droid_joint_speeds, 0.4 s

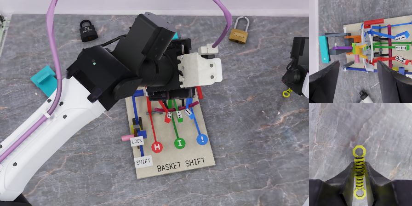R joints -7 114 73 -14 28 33, 454 -421 52, 45 -52 -72, -75 -66 0, 16. L joints -44 104 113 -53 8 46, 344 -28 293, 40 -60 -70, -90 -8 -44, 60. Camera 5 6 868, 42 1 -91, 0 -100 -1

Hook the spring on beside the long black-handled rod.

[0.00, 0.00, 0.00, 0.01, 0.00, 0.00, 1.00, 0.00, 0.00, 0.00, 0.00, 0.00, 0.00, 0.33]
